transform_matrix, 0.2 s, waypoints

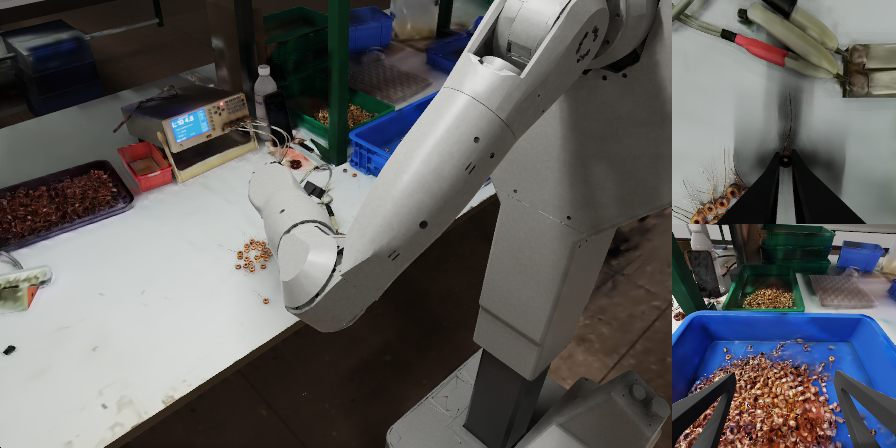R 447 -260 175, 92 -2 -39, -1 -100 4, 89. L 458 276 23, 8 -33 -94, -99 -12 -4, 11. Camera -349 883 858, 58 -53 -62, -67 -74 0
right matrix: 0.389 -0.007 0.921 0.447 0.035 -0.999 -0.022 -0.260 0.921 0.041 -0.388 0.175; gripper: 0.089
left matrix: 0.095 -0.993 0.076 0.458 -0.935 -0.115 -0.334 0.276 0.340 -0.039 -0.940 0.023; gripper: 0.011

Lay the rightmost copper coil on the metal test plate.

right matrix: 0.389 -0.007 0.921 0.446 0.035 -0.999 -0.022 -0.262 0.921 0.041 -0.388 0.172
left matrix: 0.097 -0.992 0.075 0.448 -0.936 -0.117 -0.332 0.267 0.338 -0.038 -0.940 0.057; gripper: 0.000
